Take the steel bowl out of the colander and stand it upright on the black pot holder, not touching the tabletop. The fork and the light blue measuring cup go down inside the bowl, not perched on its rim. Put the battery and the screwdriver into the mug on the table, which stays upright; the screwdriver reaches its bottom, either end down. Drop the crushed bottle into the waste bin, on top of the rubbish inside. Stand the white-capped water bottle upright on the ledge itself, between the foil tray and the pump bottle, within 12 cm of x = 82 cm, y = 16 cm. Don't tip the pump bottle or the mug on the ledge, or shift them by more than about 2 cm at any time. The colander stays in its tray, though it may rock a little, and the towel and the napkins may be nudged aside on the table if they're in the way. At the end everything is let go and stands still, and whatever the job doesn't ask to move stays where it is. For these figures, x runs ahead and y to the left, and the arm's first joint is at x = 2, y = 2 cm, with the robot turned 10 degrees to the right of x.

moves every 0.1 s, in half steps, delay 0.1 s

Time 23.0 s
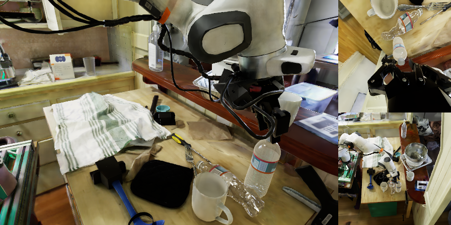C526 R568568351535594504490500600053e429479350

R519512501
R513502499
R511498498
R509496499
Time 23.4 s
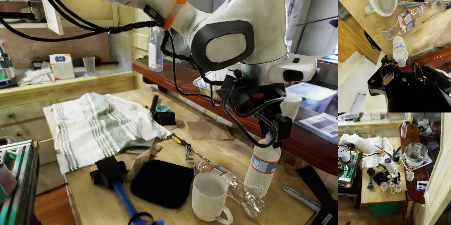C526 R570571351535594504490500600053e431481350

R507498500
R504500500500500496460
R503502501501500497460
R500502500499500498460
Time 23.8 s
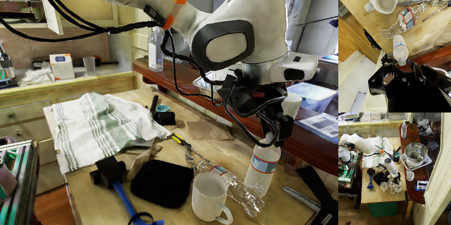C526 R571570351537593504490500600045e432481350

R497502499500500500460
R497502499500500500468
R496502500500500500473
R496482500500500500473
